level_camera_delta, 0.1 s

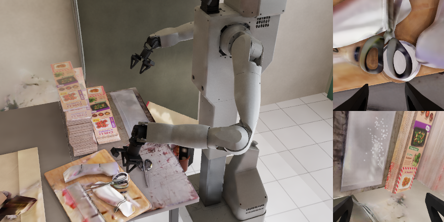R -195 1117 2105, -51 77 -38, -61 -64 -46, 89. L -191 1218 1297, -35 93 -15, -40 0 92, 45. Base. Head 3 57. Camera 1321, 0 56 83, 100 0 0

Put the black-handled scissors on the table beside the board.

R500500500500500500500 L496515492499500500499 B500500500
